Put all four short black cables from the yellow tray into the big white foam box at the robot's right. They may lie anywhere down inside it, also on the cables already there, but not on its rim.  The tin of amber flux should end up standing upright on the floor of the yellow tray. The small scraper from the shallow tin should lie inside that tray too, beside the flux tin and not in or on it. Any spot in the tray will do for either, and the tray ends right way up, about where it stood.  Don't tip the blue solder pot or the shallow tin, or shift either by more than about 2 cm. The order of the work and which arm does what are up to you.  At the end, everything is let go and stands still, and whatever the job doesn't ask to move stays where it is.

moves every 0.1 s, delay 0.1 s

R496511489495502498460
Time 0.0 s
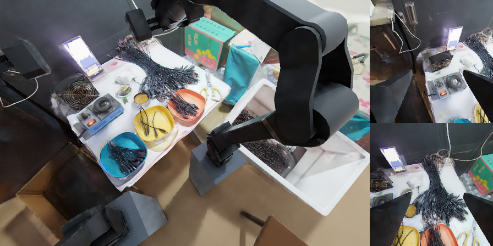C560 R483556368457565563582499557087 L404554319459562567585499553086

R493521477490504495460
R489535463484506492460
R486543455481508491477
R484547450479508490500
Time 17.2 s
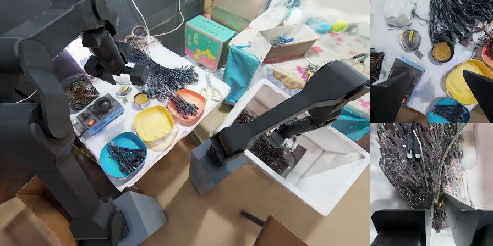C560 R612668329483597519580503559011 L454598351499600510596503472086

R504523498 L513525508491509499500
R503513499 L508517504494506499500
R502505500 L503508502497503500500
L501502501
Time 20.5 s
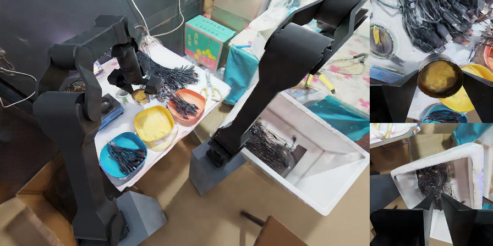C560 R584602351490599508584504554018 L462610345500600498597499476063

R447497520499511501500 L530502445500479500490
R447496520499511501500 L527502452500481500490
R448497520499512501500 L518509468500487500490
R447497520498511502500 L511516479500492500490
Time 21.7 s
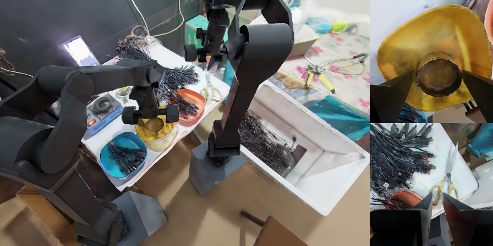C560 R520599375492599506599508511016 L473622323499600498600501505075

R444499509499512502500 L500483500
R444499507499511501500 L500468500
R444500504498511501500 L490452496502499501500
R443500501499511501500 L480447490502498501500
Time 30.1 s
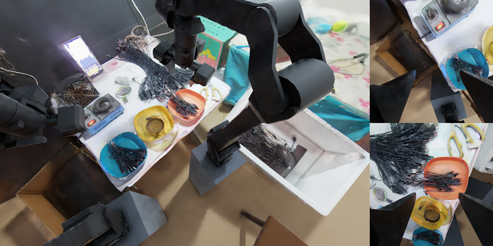C560 R501588348492599513583513446070 L420586296491598517596504526075

hold
hold
hold
hold
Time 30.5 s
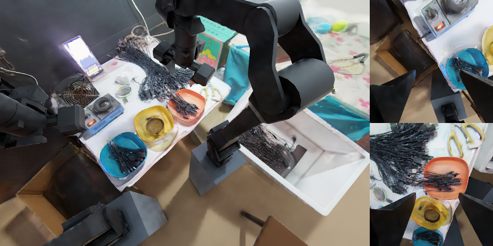C560 R501588348492599513583513446070 L420586296491598517596504526075

hold
hold
hold
hold
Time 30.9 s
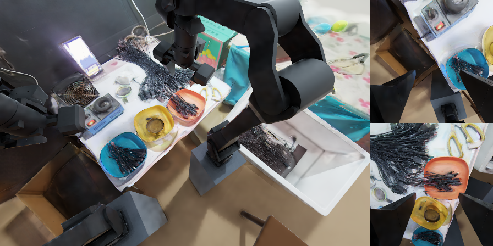C560 R501588348492599513583513446070 L420586296491598517596504526075

done
